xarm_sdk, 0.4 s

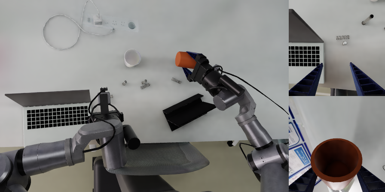R 562 -221 105, 74 27 -62, -65 1 -76, 76. L 316 169 123, 37 3 -93, 9 -100 0, 64. Camera 292 202 912, 11 -25 -96, -3 -97 25
right.set_servo_cartesian([562.0, -221.0, 105.3, -129.1, 10.4, -78.3])
right.set_gripper_position(622)
left.set_servo_cartesian([315.5, 168.9, 123.5, -179.9, -21.6, 5.0])
left.set_gripper_position(525)

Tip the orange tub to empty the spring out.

right.set_servo_cartesian([539.3, -260.3, 103.2, -126.9, -3.7, -67.3])
right.set_gripper_position(532)
left.set_servo_cartesian([315.5, 169.1, 123.4, -179.9, -21.6, 5.0])
left.set_gripper_position(531)
